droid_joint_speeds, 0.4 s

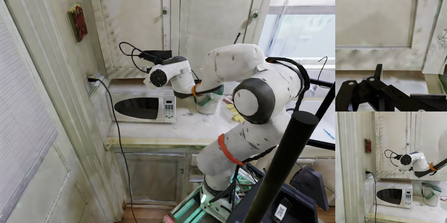R joints -2 -29 -3 -143 -94 146 -74, 549 -123 456, 72 -60 -34, -64 -77 0, 88. Camera -235 494 940, 60 -51 -62, -65 -76 0

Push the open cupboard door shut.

[0.00, 0.00, 0.00, 0.00, 0.00, 0.00, 0.00, 0.00]
